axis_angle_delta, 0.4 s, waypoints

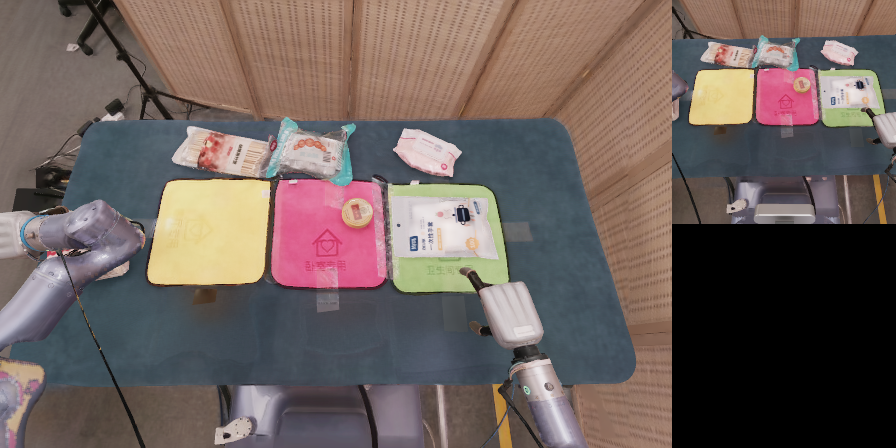R 340 -292 144, 24 56 -79, 86 25 44, 97, tips -44 66 134, -52 153 134, -59 80 103, -62 71 73, -74 69 56. L 481 531 206, 76 17 -63, -24 97 -3, 30, tips 1 86 124, 18 114 148, 30 78 108, 41 74 87, 54 72 71. Camera 224 -23 829, 36 0 -93, 2 -100 1

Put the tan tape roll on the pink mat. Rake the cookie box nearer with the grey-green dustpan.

right position: -0.1 -0.3 -0.1; rotation: -0.57 0.80 -0.20 0.9; gripper: 10.3; thumb: 0.0 0.0 0.0; index: 0.0 0.0 0.0
left position: 1.3 -0.1 5.8; rotation: 0.56 0.43 -0.70 13.5; gripper: 0.0; thumb: 0.0 0.0 0.0; index: 0.0 0.0 0.0
